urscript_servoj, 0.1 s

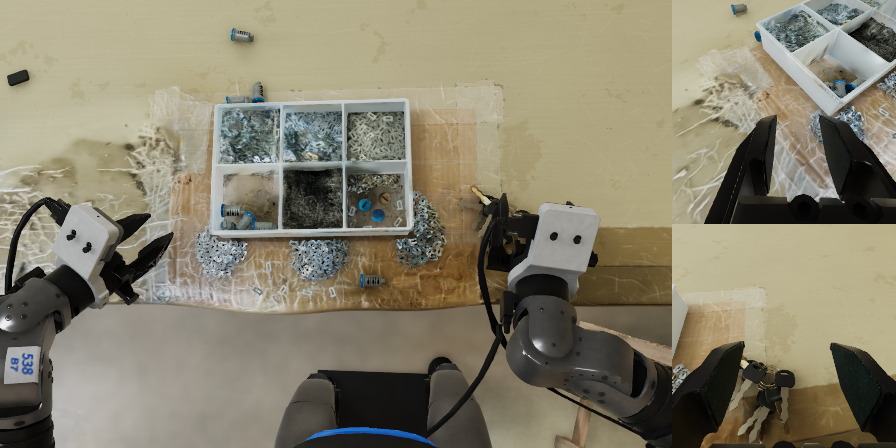R joints -32 -62 15 -48 102 26 -81, 301 -168 80, 89 -12 -44, -14 -99 0, 64. L joints 10 80 41 -14 -57 46 -43, 276 253 70, 66 -49 -57, -59 -81 0, 32. Camera 147 6 695, 21 6 -98, 2 -100 -6
servoj([-0.5518, -1.0749, 0.2599, -0.8362, 1.7724, 0.4576, -1.4054]) # right
rq_move(55) # right
servoj([0.1831, 1.3978, 0.7076, -0.2360, -0.9993, 0.8085, -0.7449]) # left
rq_move(155) # left

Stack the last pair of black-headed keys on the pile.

servoj([-0.5478, -1.0777, 0.2565, -0.8330, 1.7656, 0.4550, -1.4028]) # right
rq_move(53) # right
rq_move(152) # left
